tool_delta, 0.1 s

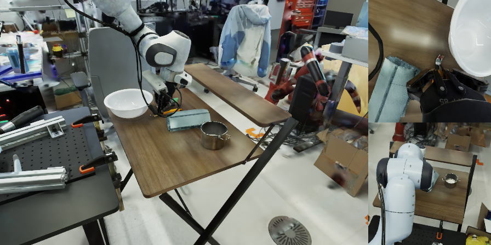R -105 500 880, -29 96 3, -60 -20 78, 11. Camera 520, 0 53 85, 100 0 0

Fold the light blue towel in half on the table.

R501502497500500500489
